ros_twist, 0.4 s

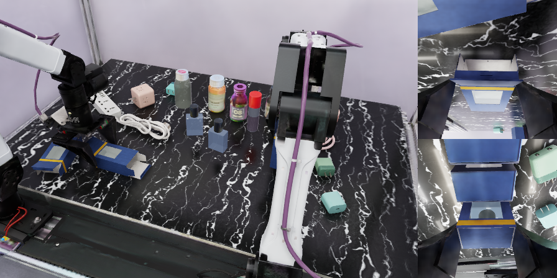R 397 -235 108, 20 -1 -98, -4 -100 0, 62. L 238 222 34, -3 -8 -100, 100 2 -3, 86. Camera -305 -324 651, 72 31 -63, 40 -92 0

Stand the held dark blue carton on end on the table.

right_twist: {linear: {x: -0.002, y: 0.001, z: -0.021}, angular: {x: 0.00, y: 0.00, z: 0.00}}
right_gripper: {position: 0.056}
left_twist: {linear: {x: -0.005, y: 0.002, z: -0.009}, angular: {x: 0.00, y: 0.03, z: 0.01}}
left_gripper: {position: 0.075}
